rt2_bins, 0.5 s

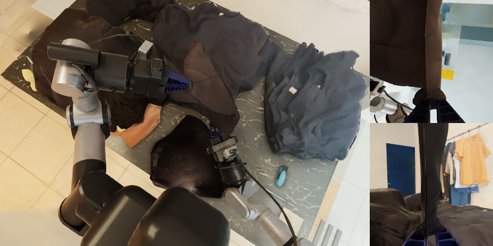R 420 61 207, 54 77 34, 82 -58 0, 10. L 376 144 475, 53 -81 -24, 21 -15 96, 9. Camera 141 11 981, 26 17 -95, 53 -85 0

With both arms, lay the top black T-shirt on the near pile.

0 129 121 128 111 111 130 254 114 135 123 128 127 126 255
